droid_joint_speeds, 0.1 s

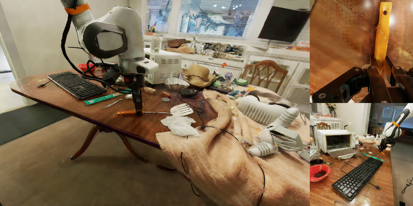R joints -33 35 -1 -119 -4 163 20, 502 -350 14, 9 -10 -99, 77 63 0, 16. Camera 110 -599 294, 81 37 -45, 46 -88 9

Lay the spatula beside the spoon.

[-0.03, -0.23, 0.10, -0.25, -0.07, 0.02, -0.18, 1.00]
